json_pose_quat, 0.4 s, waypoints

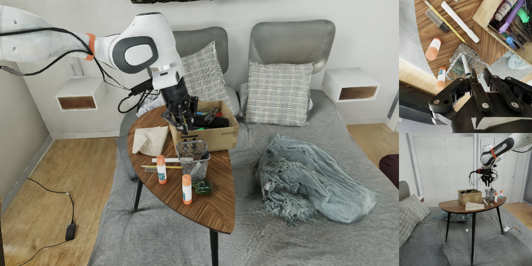R 759 -89 167, 18 -22 -96, 95 30 11, 22. Camera 462 -728 652, 38 72 -58, 88 -47 0
{"arm": {"position": [0.759, -0.089, 0.167], "rotation": [0.138, 0.592, 0.794, -0.034], "gripper": 0.022}}

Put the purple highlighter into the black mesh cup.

{"arm": {"position": [0.791, -0.033, 0.157], "rotation": [0.003, 0.740, 0.667, 0.079]}}
